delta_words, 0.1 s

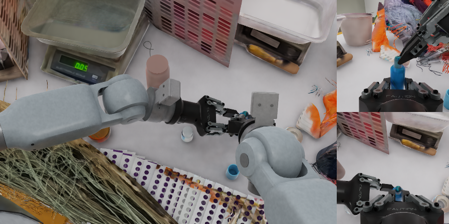R 172 851 394, 6 80 60, 100 -1 -9, 14. L 174 907 402, 91 42 -1, -1 0 -100, 29. Camera 952, 0 90 43, 100 0 0

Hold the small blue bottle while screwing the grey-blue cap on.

R left 1 down 1 cw 10 close 14 L tipaway 0 close 13
